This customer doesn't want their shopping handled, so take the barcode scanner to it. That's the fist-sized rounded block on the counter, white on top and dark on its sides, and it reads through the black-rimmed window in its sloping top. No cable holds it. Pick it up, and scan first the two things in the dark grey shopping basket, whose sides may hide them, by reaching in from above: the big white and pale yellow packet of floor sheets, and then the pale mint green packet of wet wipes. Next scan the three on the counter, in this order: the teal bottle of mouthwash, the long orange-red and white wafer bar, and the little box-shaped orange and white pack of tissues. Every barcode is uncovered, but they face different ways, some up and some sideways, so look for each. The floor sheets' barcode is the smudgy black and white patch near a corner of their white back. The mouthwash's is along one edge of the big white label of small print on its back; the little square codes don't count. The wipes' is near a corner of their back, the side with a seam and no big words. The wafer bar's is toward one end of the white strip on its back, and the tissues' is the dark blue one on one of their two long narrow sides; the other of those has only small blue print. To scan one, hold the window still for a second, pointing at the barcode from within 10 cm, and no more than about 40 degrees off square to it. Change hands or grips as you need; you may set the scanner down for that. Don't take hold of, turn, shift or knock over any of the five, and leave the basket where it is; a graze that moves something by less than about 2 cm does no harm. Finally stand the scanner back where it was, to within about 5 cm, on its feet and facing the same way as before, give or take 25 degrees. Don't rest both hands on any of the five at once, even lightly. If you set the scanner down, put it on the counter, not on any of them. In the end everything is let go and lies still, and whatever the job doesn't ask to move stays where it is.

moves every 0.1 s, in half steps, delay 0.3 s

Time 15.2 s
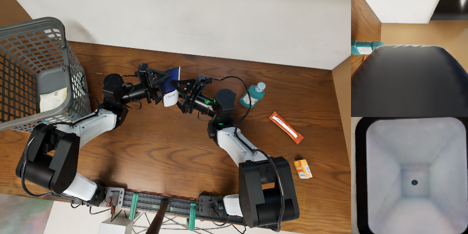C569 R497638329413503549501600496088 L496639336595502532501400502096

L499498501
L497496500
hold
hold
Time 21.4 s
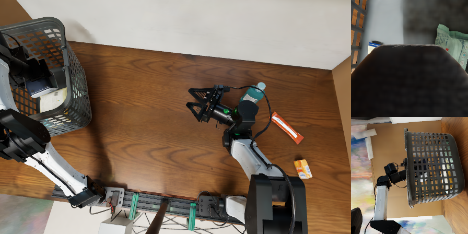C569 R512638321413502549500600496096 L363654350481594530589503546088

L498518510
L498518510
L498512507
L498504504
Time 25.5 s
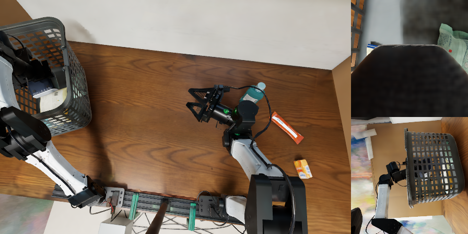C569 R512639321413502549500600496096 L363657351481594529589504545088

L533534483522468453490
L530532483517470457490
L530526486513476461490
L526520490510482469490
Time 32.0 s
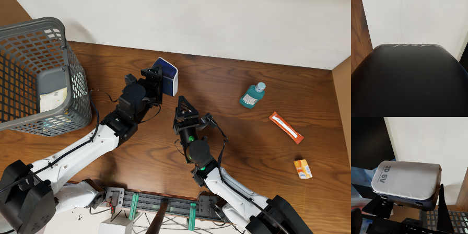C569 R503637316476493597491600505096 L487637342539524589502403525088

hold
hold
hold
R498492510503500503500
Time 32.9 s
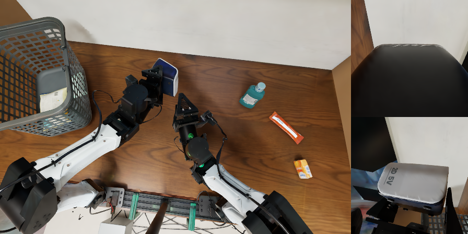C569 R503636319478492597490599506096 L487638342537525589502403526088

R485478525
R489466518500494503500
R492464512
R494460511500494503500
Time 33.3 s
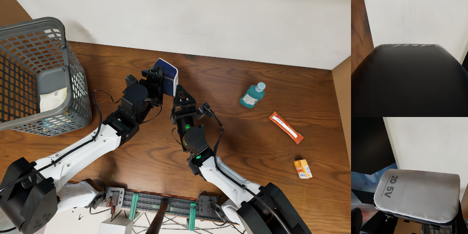C569 R501635325478494597491600504096 L487638342537525589502403526088

R493466510494494503500
R493468510491494503500
R491470511491494503500
R491474511490494504500
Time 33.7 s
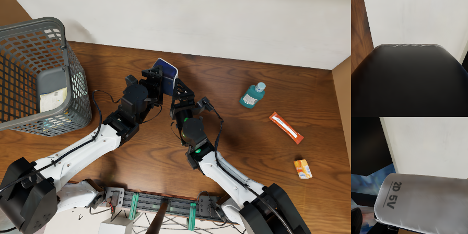C569 R500633329477499597493600499096 L487638342537524590502403526088

R488484517489496502500
R486494521484496501500
R485500525484496501500
R483504526482494501500
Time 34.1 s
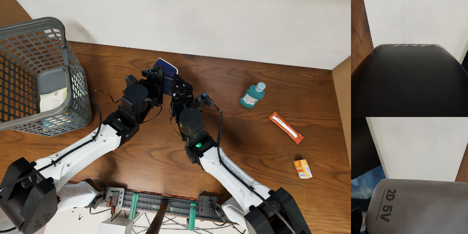C569 R499633332477510597496599489096 L487637342537524590502403525088

R485506522486494502500
R487504515489496502500
R490504507494496503500
R493500504
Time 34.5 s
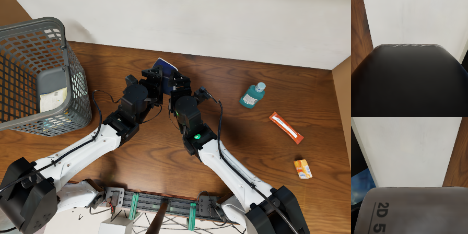C569 R498634336476521595499598478096 L487637342537524590502403525088

R496500501
R496500501
R494500500
R496500501
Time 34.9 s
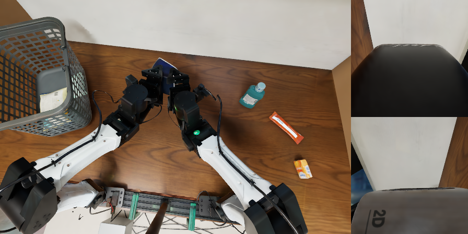C569 R497635337475524594499597475096 L487637342537524590502403525088

R496500501
hold
hold
hold
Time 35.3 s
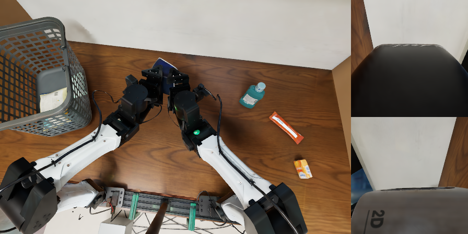C569 R497635337475525594499597474096 L487637342537524590502403525088

hold
R500498500500500500473
R500498500500500500473
R500496500500500500482
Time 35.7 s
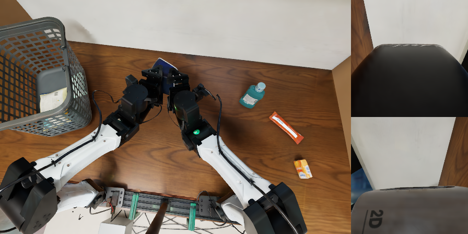C569 R496635337474525593498597474096 L487637342537524590502403525088

R500496500500500500482
R500496500501500499482
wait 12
R500496500 L499502499500500500514
R500494500 L497502497500500500509
R500494500 L495502491500500500507
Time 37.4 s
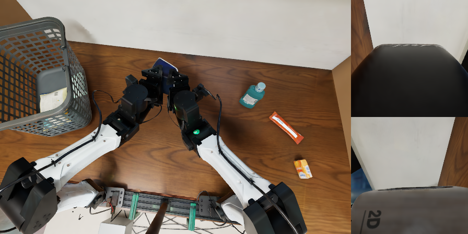C569 R496635337474525593498596474088 L487637342537524590502403525088

R499488501 L492502486
R501488501 L488500475
R501490501501502507490 L484500465
R504496499 L480504458
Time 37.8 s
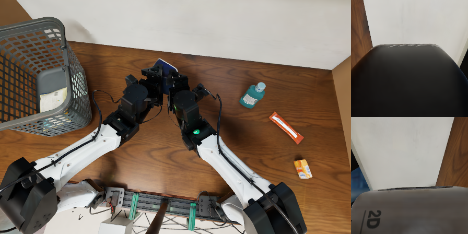C569 R496636337474526593501596474088 L487637342537524590501403525096

R507500499 L476508457
R510502499 L475510458
R513502496 L473512459
R521502497 L473514459496498504500
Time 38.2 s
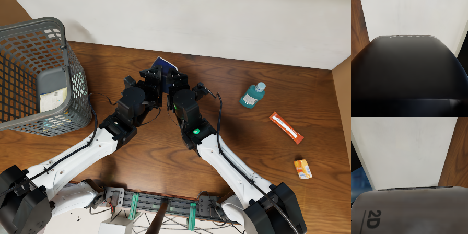C569 R496634338474524593500597475088 L486634338539522589501403524096

R526502495 L473516462496496504500
R541502492 L473520465496496504500
R550502486 L476536468491496505500
R567510479499496501490 L477546472488496508500
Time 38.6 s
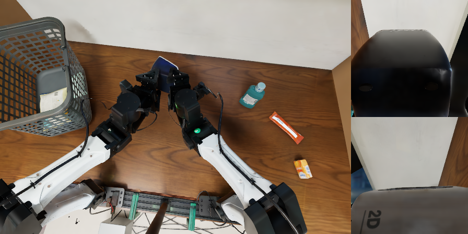C569 R498634339475525594500597474088 L484631333540521589500403522096

R577516475499492501490 L480544475490496507500
R593528468497486500490 L482544481490496507500
R596540463496482498490 L485544487490496507500
R602548457497476497490 L488548490490496507500
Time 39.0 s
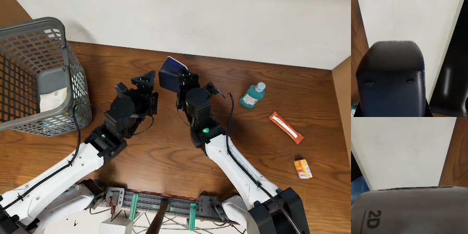C569 R507636339476526594499596473088 L483628329540519590499402521096

R601550453499472496490 L488548490490498507500
R601554447499470496490 L486548491490498507500
R594556443500466497490 L488546492490498507500
R587556441501464499490 L490536495494498505500
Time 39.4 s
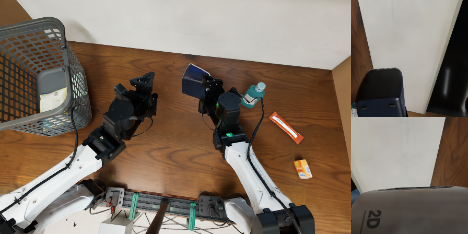C569 R529643337475531592502595469088 L482628328540519590499402521096

R582560441501462499490 L493520498
R579574441499462499490 L494510500
R579582438500464500490
R576580438503466500490 L499496501
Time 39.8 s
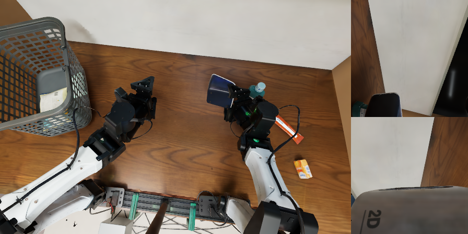C569 R555652330470532590507595468088 L481634326539524589502403525096

R576570441508466500490
R568548453516468499490
R562530464526470495490
R539514475527474497490
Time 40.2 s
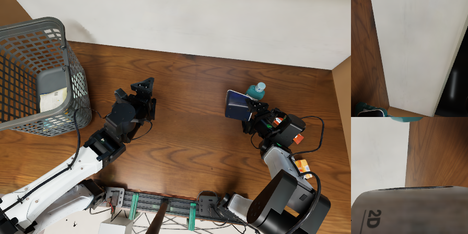C569 R572667322465538585507592462088 L481634326538524589502403525096

R525508480526476498490
R505498485523480501490
R498492489520484501490
R488486492515488505490
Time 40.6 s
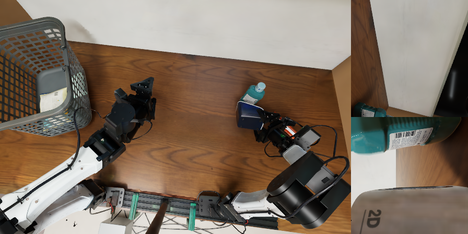C569 R586676317459537583511593464088 L481634326538524589502403525096

R483484494514490509490
R482486495509492513490
R483486494508492514490
R483488494508494514490
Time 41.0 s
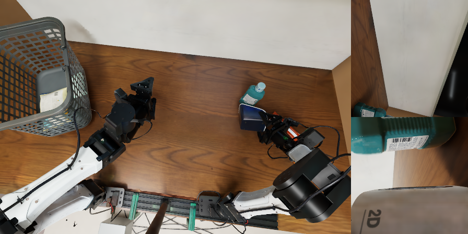C569 R589678316457535583517594470088 L481634326538524589502403525096

R483486494508494514490
R483488494507494513490
R483494494504496513490
R487498495501498510490
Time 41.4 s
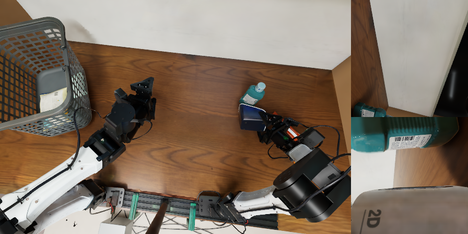C569 R589677316456533583517594472088 L481634326538524589502403525096

R490502495500498508490
R493504495
R496506496
R496506496
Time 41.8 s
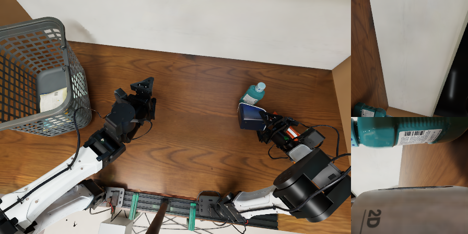C569 R588675316453529583514596475088 L481634326538524589502403525096

R497506497
R497504497
hold
hold
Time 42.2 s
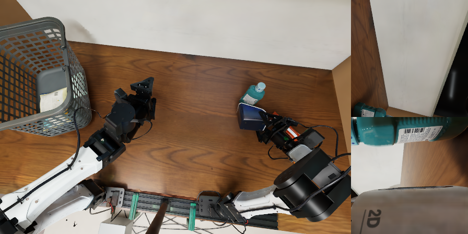C569 R587675315452528583513596475088 L481634326538524589502403525096

hold
hold
hold
R509498495496504504490
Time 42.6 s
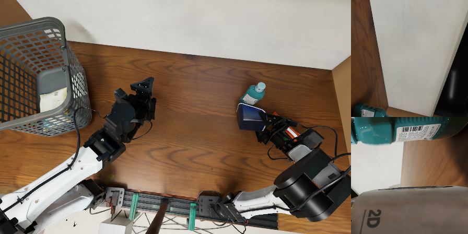C569 R587676315452528583512596474088 L481634326538524589502403525096

R516492491491508511490
R533486483485514519490
R548478478481520526490
R569470477476524530490
R582468476472528531490
R587474485469528534490
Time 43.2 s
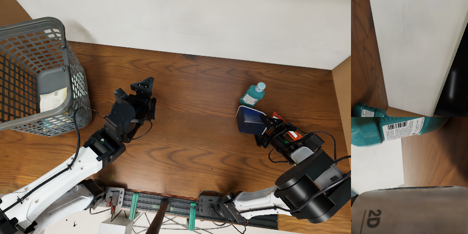C569 R588677311452530583498594465088 L481634326538524589502403525096

R585484489466528537490
R583488502462528541490
R583488510460528542490
R584488520460528545490
